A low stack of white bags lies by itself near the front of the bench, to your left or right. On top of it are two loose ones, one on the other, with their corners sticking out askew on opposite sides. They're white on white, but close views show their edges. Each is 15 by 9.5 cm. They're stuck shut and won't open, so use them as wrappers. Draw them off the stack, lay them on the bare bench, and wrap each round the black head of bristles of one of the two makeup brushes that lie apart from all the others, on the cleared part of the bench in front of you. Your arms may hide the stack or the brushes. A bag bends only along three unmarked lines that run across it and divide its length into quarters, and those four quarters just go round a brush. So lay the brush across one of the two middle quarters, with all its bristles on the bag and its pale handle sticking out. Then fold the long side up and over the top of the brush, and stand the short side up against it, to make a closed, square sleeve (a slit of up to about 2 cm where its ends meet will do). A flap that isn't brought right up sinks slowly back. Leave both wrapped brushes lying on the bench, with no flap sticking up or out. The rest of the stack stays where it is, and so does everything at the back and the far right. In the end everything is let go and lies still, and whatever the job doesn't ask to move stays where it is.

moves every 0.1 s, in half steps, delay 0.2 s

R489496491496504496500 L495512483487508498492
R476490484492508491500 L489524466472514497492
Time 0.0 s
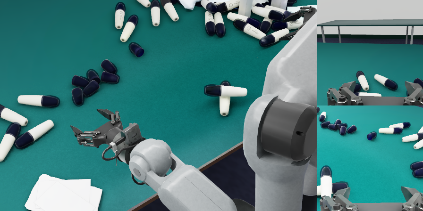C547 R597765576424560524527495596090e675745472 L448763481434525571574501568089e557759366

R467484477492508491500e535470505 L481520454469516499486
R467484477492508491500e604396516 L484516460472520499490e416462433
R470494468490506487500 L484522457470522498485e409452429
R477512456489502480500 L482524456470522498490
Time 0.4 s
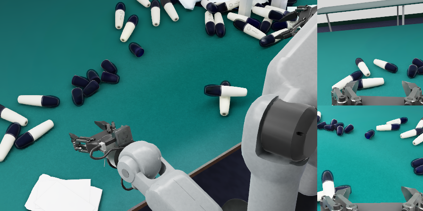C547 R591760575427563527535500594090e683735475 L446769474445542572582511556075e546754358

R475518451488500479495 L485526459472524497486
R470512454488502481495e552334594 L484528457473524495490
R471516458492498483490e525382584 L482528456475526497485
R473526454493490484492 L485530456476528495490e417416452
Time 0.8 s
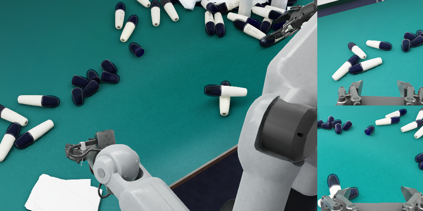C547 R585761569435572526541504591087e702704487 L444774465458558570591519538059e529743345

R471528458495490489488 L482530456476528495486e419412459
R470528463496492490492 L483532453477528497490
R477534464497488491487e492448563 L484534454480530494485
R484540466499482493491e490442559 L483534453480530494490
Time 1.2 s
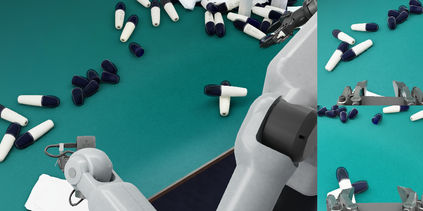C547 R580765562441578521538503593074e704690500 L442780457475570567597520514043e514728338

R494548470499482493486 L478532451483530494486
R493548473499482496491 L480532453485530493491
R493548476500482497491e483462549 L478532451486530494493
R496548479500482497495e481460552 L480530453487532493500
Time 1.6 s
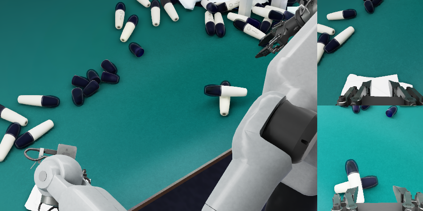C547 R577773556441579514526502597059e702682511 L440786448495578562598516488028e505720339

R502550476499482496494 L480534453489532491500
R499548476500482497500 L480534456492532491500
R498548480501486499500 L481534457495530491500
R499544482500488500500 L481528463497524491500
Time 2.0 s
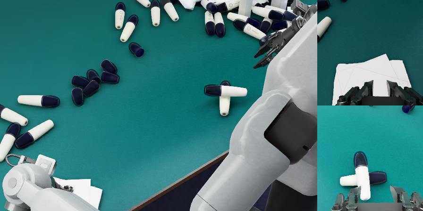C547 R576781553440580508514501599052e698678519 L437793439515582555592509463026e497719346

R502534487500490500500 L486522471497518491500e468488530
R502526490499492499500 L491520479497514494500e470482523
R500522492 L491518479497512497500
R499518493500496500500 L493516484499508496500
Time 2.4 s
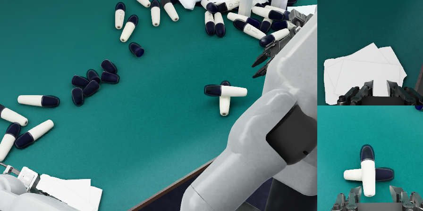C547 R575788550440580504507501600052e696678524 L435797433527582550585504448026e492720353

R499514496 L496512490500506497500
R500512497501496499500 L495510491500506497500e483484511
R500510497 L496508493500506497500e481478510
R500508497 L495508489499506499500
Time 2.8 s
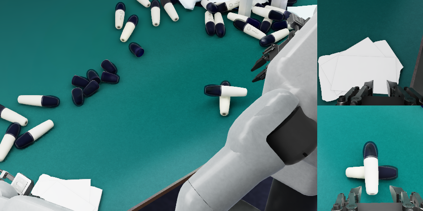C547 R575791549440580503505500600052e694678526 L435800431532581549582502443026e489719356

R501510499500498500500 L495508489
R501510499 L497508494500504497500
R503508497 L499506496e486484508
R500504497 Le489482503
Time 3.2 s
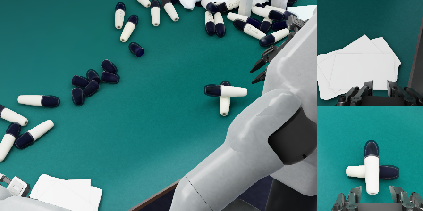C547 R575792549440580502503500600052e694678528 L434802429535581547580500440026e487716358

L496500493
hold
hold
hold
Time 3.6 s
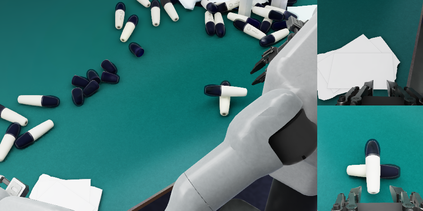C547 R575793548440580502503500600052e692678530 L434802429535581547580500440026e486715358

R479518498 L525516503
R458534496 L551532507
R463526494 L548528504
R468532495 L535538505
R465546501 L528552506e501504501
R473536495 L527546502e497500503
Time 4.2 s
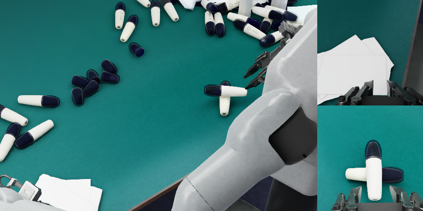C547 R568799549439579503504500600052e685679539 L440807430534581548580501440026e488715355

R480528494 L513524499
R482526498 L497510503
R487522498 L501512504
R496516496 L503510503
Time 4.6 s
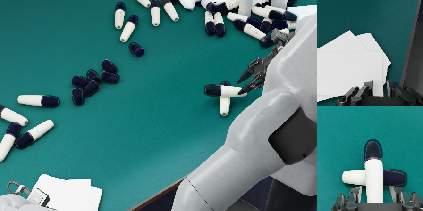C547 R564805549439579502504500600052e676679548 L443814430535581547580500440026e488716355

R499508499500500500460 L503506500500502500474
R501504499500500500460 L503504500500502500474
R501500499500500500460 L503504500500500500484
R501500499500500500472 L501502501500500500492
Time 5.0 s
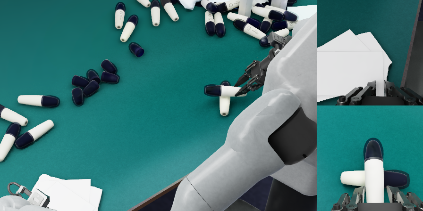C547 R563807548439579502503500600029e672679551 L443815430535581547580500440008e488716356

R501500499500500500472 L503502500499500499492
R501500499500500500472 L503502500499500499492
R501488499 L501494501
R500476500 L499484501
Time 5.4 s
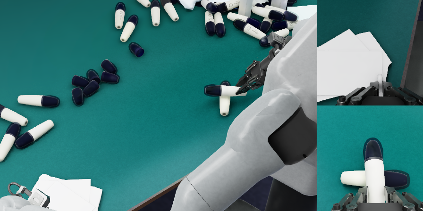C547 R563807548439579502503500600029e673679550 L444815430536581547580500440009e488716356

R496468501 L499480501e495480491
R491466505 L497482503e493478493
R493472504 L500488500
R493474504 L501490501
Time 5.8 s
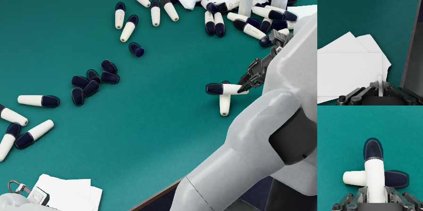C547 R564803548440580502503500600029e677680547 L444813430536581547580500440009e487714355

R494480503 L500490503
R494482503 L499492501
R494484503 L499492501
R494484503 L499492501
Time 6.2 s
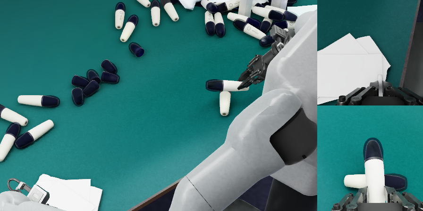C547 R564800548440580502503500600029e680680544 L444811430536581547580500440009e487713354

R494484503 L499490501
R496486501 L499492501
R494490503 L499494501e494486497
R496494501 L499496501e496488499
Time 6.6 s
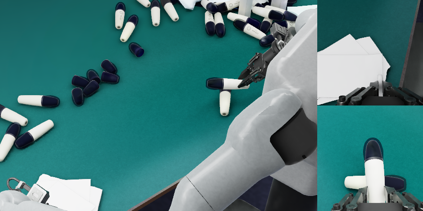C547 R564798548440580502503500600029e682680543 L444810430536581546580500440009e487712354

R496494501
R496496501
R496496501
R496496501
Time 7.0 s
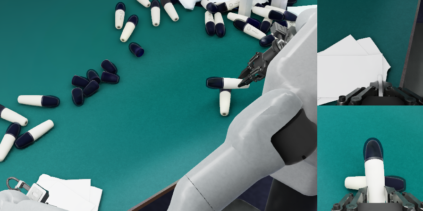C547 R564798548440580502503500600029e682680542 L444810430536581547580500440009e486711354

R496498501
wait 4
R486498494500492497490 L522500520
R471496490502482493490 L543500542500498500492
R463492494503480494490 L551500545
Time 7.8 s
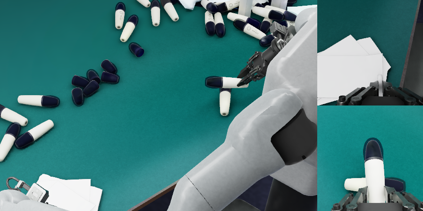C547 R563798547440580501501500600029e680680544 L444810431535581547580500441009e487711353

R462494495504480496490 L554502542500498500492
R463498494503478494490 L554502545
R465498492501480496490 L556502541
R463498494503480497490 L554500545500498500492
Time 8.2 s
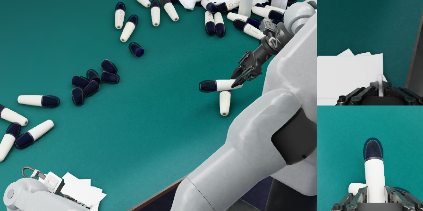C547 R557797546444582494489499599029e675680549 L453810440534581548582500442009e488711351

R463502491503478494490 L554502548
R466502494503480494490 L554502542501500499492
R463500494503480497490 L553502543501498499492
R462502492501478496490 L557502548
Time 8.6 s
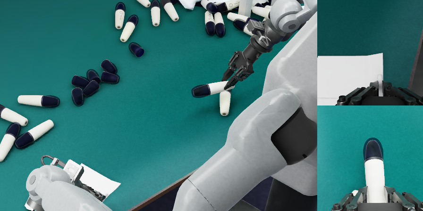C547 R549797543448585487473499596029e664679556 L463810450533581549583500444009e489711350

R463502494501480499490 L557500545501498499492
R462502495501480499490 L554500545
R463504491500478497490 L556502546500498500492
R465502492501478499490 L556500546
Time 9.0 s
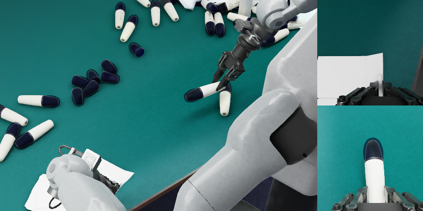C547 R543798542452586480460499592029e654678561 L472810458531581550585500447009e489714351

R465502492501478499490 L556500544500498500492e510528510
R462504492500478500490 L556502546e510532513
R463504494500480500490 L553498546501498499492
R468508492500480500490 L549498545501496499492
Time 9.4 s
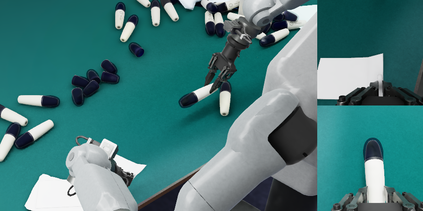C547 R536798540457586473446500584029e643677565 L483810467530582550586500448009e490717354

R465510489499478499490 L551498548
R468510492499480499490 L553498546
R466510491500480500490 L551500545501498499492
R466512488499478501490 L553502546500496500492
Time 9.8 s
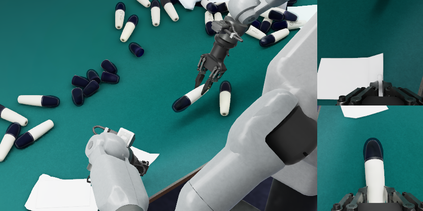C547 R529799538461586466435501576029e632676567 L492810477529581551587500450009e491723358

R468512489499480501490 L556500544
R468514492499480501490 L553500543500498500492
R466516488497478500490 L551502545500496500492
R469516491499480501490 L554500542
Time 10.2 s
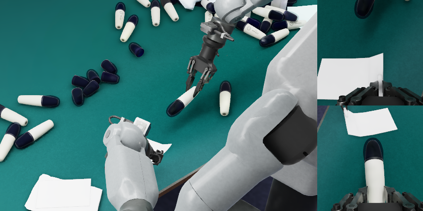C547 R523801536465585459425501566029e621677568 L501810485527581551588500453009e492728363

R468520489497480503490 L550508541500498500492
R471524490496482501490 L547516541500496500492
R470524492499484501490 L550516538
R482516493499490501490 L529512519
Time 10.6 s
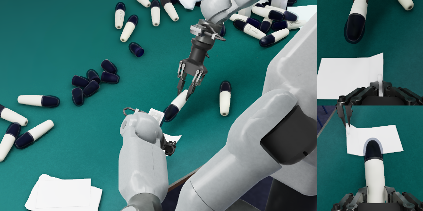C547 R517804534470583453416501555029e611680568 L511811494526581553589500455009e494733369

R487518493499492501490 L520514515500498500492
R490522496499492501490 L517520514
R490522496499492501490 L524520516e497504520
R490518496499494499490 L517516512497498500492e494500517
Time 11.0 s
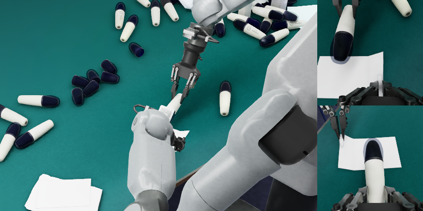C547 R513807533472582450413500549029e604683567 L516813499526581553590500455009e495737373

R493516496499494499490 L510512510
R492512494 L510508510
R496512496499496501490 L507508507
R499510496 L507508507
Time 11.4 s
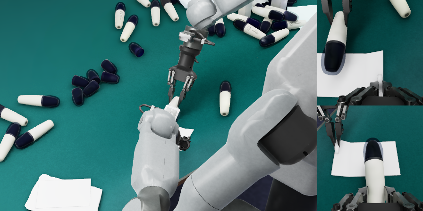C547 R512809533474582449411500545029e600685566 L519816501526581552590500456009e495738376

R499510499 L507508504500498500492e493494507
R497508497500498500490 L507508504e490492507
R496508496500496500490 L504508504
R499506496 L501504504
